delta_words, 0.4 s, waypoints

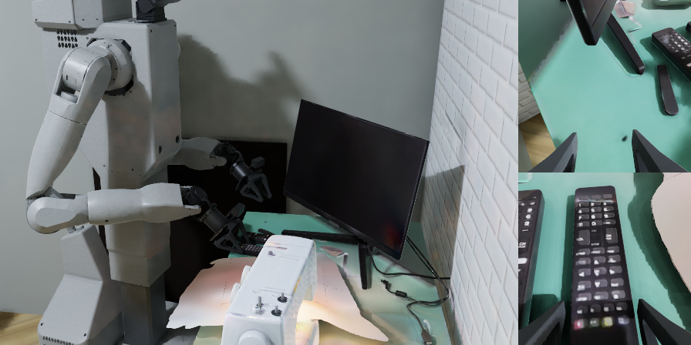R -49 854 1668, 73 62 -28, -39 5 -92, 58. L 19 792 1922, 64 53 -55, -67 4 -74, 43. Camera 871, 0 34 94, 100 0 0

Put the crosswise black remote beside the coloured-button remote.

R left 3 up 25 away 1 cw 1 open 1 L away 1 tipaway 1 open 1
